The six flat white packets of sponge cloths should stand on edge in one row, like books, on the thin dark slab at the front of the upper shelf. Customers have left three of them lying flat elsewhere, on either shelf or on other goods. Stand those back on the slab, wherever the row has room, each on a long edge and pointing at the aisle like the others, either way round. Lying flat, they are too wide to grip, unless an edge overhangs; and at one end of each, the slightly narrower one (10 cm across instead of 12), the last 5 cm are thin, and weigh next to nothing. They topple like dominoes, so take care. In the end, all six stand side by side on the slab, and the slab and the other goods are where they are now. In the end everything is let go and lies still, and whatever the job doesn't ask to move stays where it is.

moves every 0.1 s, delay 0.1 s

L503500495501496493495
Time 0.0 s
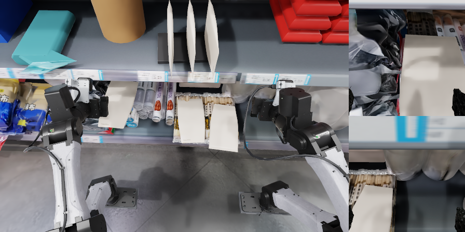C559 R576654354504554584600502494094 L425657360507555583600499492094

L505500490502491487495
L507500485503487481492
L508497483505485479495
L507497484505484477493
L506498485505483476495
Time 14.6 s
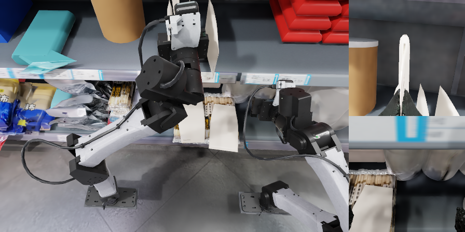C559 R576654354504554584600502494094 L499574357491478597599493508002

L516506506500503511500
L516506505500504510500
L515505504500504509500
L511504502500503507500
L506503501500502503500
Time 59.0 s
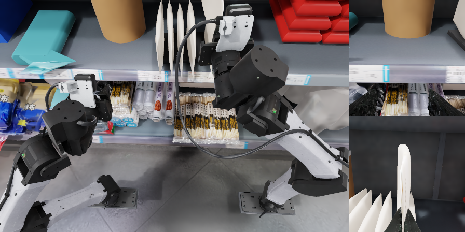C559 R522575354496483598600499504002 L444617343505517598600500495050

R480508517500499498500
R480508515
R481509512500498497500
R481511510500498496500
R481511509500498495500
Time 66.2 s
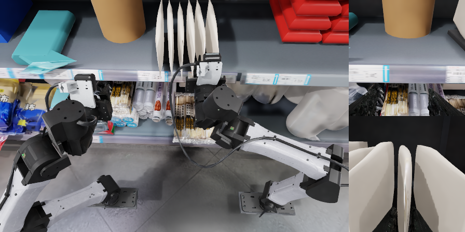C559 R517610361500485599600498500015 L444617343505517598600500495050

R503499491
R503498483500496501500
R503497478500494501500
R501498469500491501500
R499501468500491500500
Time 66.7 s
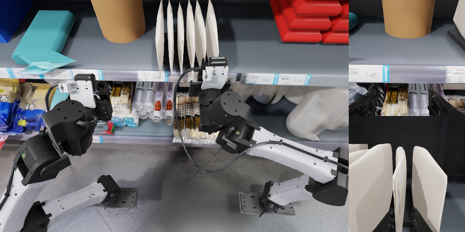C559 R519609356497484599600501503015 L444617343505517598600500495050

R497503471500491499500
R495504483500494498500
R495507487499495497500
R495509488499496497500
R494510486499495497500
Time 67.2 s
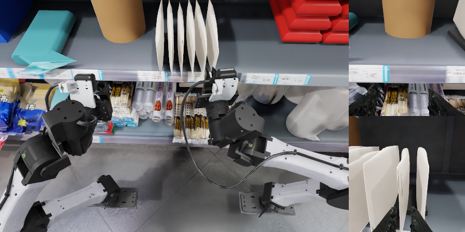C559 R520609348489483598599503512015 L444617343505517598600500495050

R495509487499495497500
R496507489499496497500
R496507490499496497500
R496508490499496497500
R495509490499496497500
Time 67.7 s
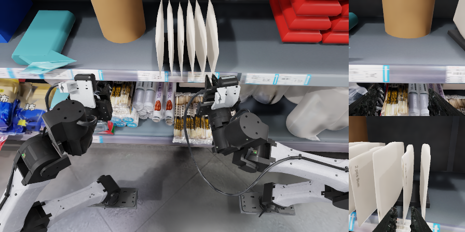C559 R520611344484484597599502516015 L444617343505517598600500495050

R494508493499497497500
R494506495499498497500
R494505497499499497500
R495505497
R495505498500499497500
R495505498499499497500
R495504498
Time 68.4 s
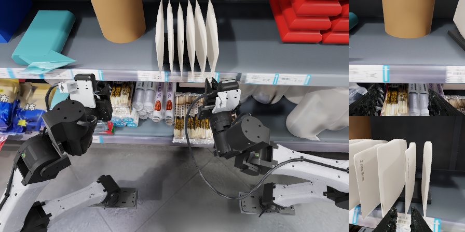C559 R520612342482484597598501518015 L444617343505517598600500495050

R496502499
R497502500
R498502501
R498502501
hold
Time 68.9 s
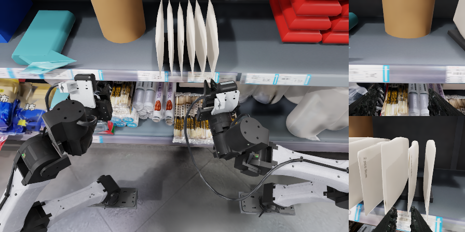C559 R519613341481485597598500519015 L444617343505517598600500495050

hold
hold
hold
hold
hold
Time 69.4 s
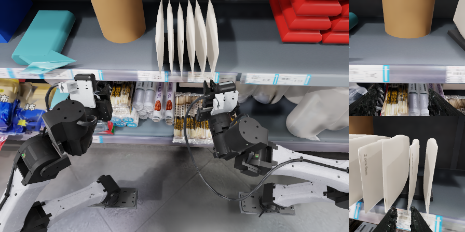C559 R519613341481486597598499519015 L444617343505517598600500495050

R500498500
R501497500
R501497500
hold
hold
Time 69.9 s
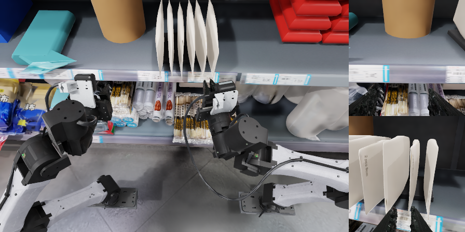C559 R519613341481485597598499519015 L444617343505517598600500495050

hold
hold
hold
hold
hold
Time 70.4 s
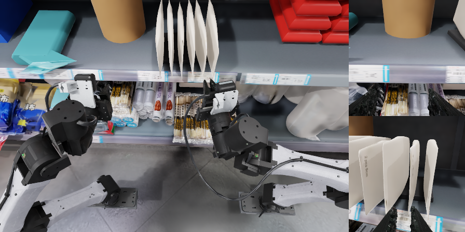C559 R519613341481485597598499519015 L444617343505517598600500495050

done
